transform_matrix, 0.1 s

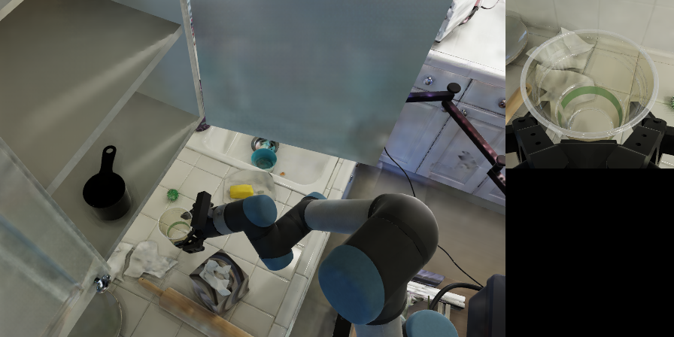R 654 -101 147, 75 12 -65, 16 -99 0, 73. Camera 327 313 1263, 15 -50 -85, -96 -29 0
matrix: 0.639 0.160 0.753 0.654 0.106 -0.987 0.120 -0.101 0.762 0.003 -0.647 0.147; gripper: 0.073

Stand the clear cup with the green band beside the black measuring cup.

matrix: 0.647 0.013 0.762 0.620 0.011 -1.000 0.008 -0.099 0.762 0.003 -0.647 0.214; gripper: 0.033
